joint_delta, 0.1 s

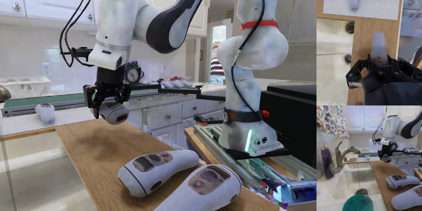R joints 7 -7 0 -148 -33 146 -87, 465 17 85, 18 -29 -94, -85 -53 1, 62. Camera 400 591 237, -16 -96 -22, -99 17 0

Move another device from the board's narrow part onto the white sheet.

R500502500502499502501460
